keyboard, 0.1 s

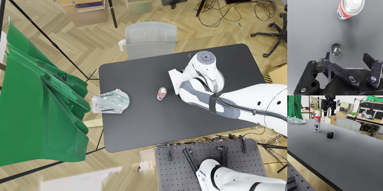R 245 767 297, 1 100 3, -21 -2 98, 88. Camera 928, 0 95 30, 100 0 0

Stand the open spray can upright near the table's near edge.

> a7 r3
